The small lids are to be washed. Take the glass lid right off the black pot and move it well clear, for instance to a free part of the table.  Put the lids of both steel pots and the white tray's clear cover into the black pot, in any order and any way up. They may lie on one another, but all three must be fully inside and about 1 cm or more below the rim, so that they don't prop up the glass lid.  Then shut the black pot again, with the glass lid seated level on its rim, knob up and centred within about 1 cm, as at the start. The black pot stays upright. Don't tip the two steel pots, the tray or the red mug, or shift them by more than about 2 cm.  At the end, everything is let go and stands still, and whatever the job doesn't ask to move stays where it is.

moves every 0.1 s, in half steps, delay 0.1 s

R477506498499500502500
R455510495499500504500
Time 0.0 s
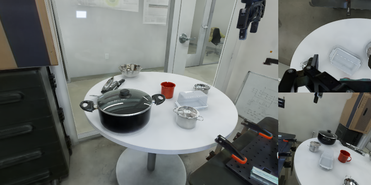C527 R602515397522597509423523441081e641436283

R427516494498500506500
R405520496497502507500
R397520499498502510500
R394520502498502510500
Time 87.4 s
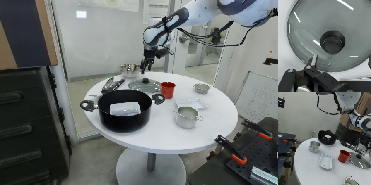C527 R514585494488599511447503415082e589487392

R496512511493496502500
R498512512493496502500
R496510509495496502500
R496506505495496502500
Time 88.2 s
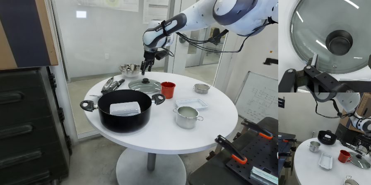C527 R514588497488599510447502415082e588494393

R498496495
hold
hold
hold
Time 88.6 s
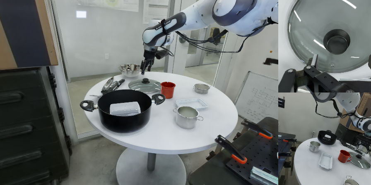C527 R514587496487599508448500414082e587495393

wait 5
R500518504
R503538510
R503552510
R501560509501500503500
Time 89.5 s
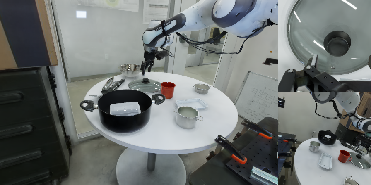C527 R514589497487599508448500414082e587497393

R497552507
R495540509
R493528512505500504500
R491524513505500504500
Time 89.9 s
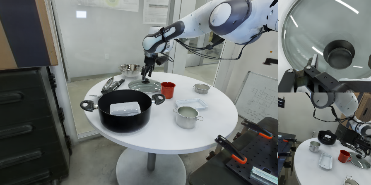C527 R515597496488599506448499414082e587502393

R491516513507500505500
R491510512507500505500
R493504512505500504500
R494502510
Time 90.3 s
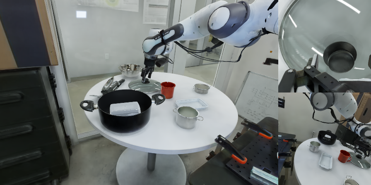C527 R515600496487599507448499414082e586505393

R494500510
R495502509
R495502509504500501460
R495502507504500501460
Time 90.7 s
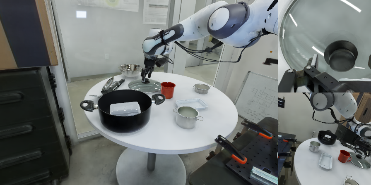C527 R515599497487599507448500414080e586505393

R498502506504500501460
R499500502502500501460
R502500501500500500460
R503500497500500500460
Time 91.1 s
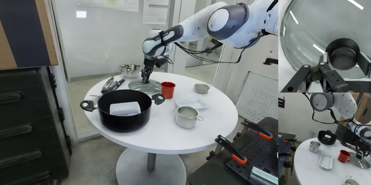C527 R514600498486599509448501414047e586506393

R501500496498500499460
R501500496498500499460
R501500496498500499460
hold
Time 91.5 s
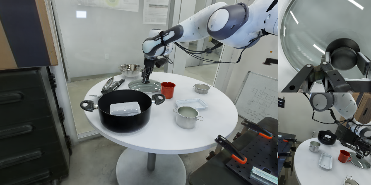C527 R514600498486599509448501414044e586505393

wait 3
R501480496
R501460496
R501434496
R501410496
R504414495
R505426493
R508448490
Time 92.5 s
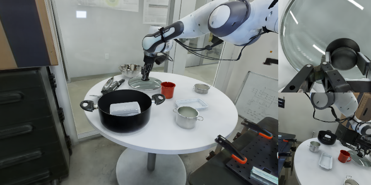C527 R513594499486598510449501414044e586503393

R508464490
R508472490
R507472492
R507470494
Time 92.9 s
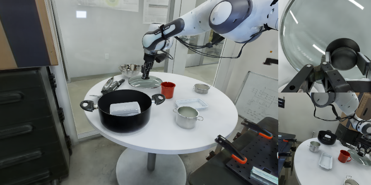C527 R514592498486599509449501414044e587500393

R504476495
R500484494
R498496495
R495504496
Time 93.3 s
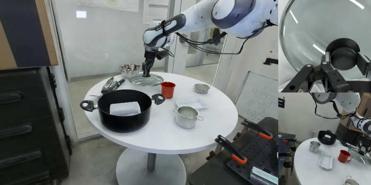C527 R515588498487599509449501414044e587497393

R496508499
R497508503
R498504506
R497502507
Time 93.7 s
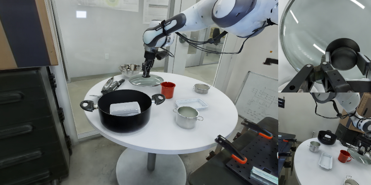C527 R515588497487599508449500414044e588496393

R497502507
R497502507
R497502507
R497502507
R496476505
R496450505
R495406496
R497368486
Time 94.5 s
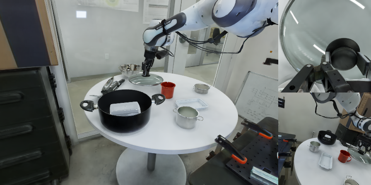C527 R514586498486599508448500414044e588494393

R496344460
R498336433
R494356393496500494490
R492380364494500493490
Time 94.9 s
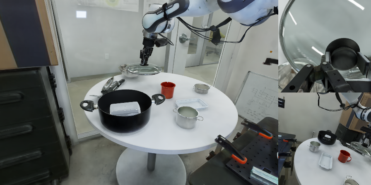C527 R510565497483598511448501415044e589483390

R497426353494500493490
R504462356496500494490
R508486368
R515498401
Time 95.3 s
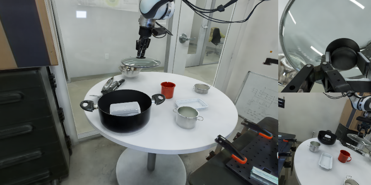C527 R504552479484598509449500414044e591465383

R512504406
R508504407
R500504399
R501500413
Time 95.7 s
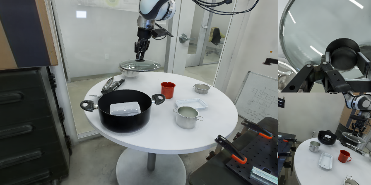C527 R503553467485599508449499414044e592457378

R500498410
R498498409
R497500402
R499498418
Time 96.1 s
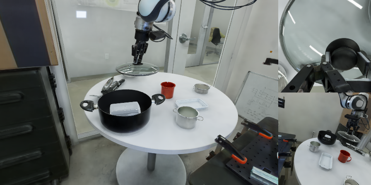C527 R500555454486599507449499414044e593452373

R499498414
R499498414
R497500407
R500498423
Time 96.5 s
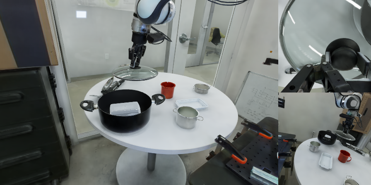C527 R496556442486599507449499414044e592448368

R499498420
R499498418
R496500411
R501498425
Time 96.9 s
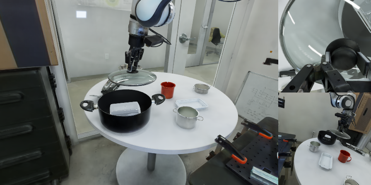C527 R493558430486599507449498414044e591444363

R499500425
R498500422
R496504417
R499502431506500500490
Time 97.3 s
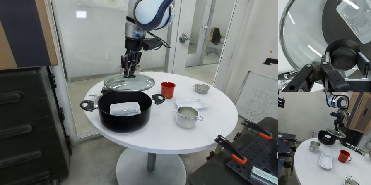C527 R490560418486599506449498414044e590442359

R498504433506500500490
R501504441506500500490
R502506445506502500490
R502506451506502500490
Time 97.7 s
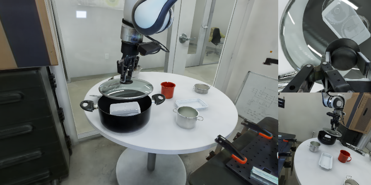C527 R487563407486599505449497414044e589441356

R503502458508500501490
R507496477508500501490
R509498487508500501490
R511502494508500501490
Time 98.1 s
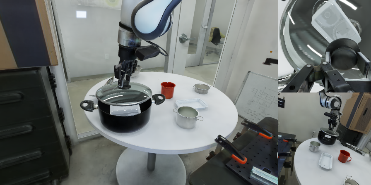C527 R486565400486599505449498414044e588441355

R512504496508500501490
R510508495506500500490
R508510497506500500490
R507510498506500500490
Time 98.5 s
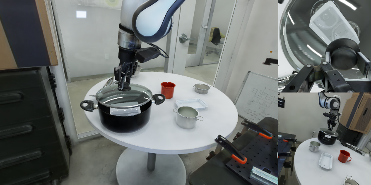C527 R486566398486599506449498414044e588441354

R504512500506500500490
R504510501506500502490
R504506506506500502490
R503504508506500502490
